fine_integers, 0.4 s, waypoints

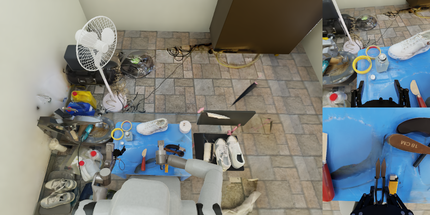R 280 -63 44, 1 -1 -100, 2 -100 1, 23. L 366 240 194, 81 -11 -58, -12 -99 1, 70. Camera 70 -48 1410, 45 -1 -89, 1 -100 1
27959,-6344,4373,31350,329,158,2320,36606,24001,19352,27298,-1637,14072,7020

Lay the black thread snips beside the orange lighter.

27505,-6148,2671,31362,89,170,0,36606,24001,19352,27298,-1637,14071,7020
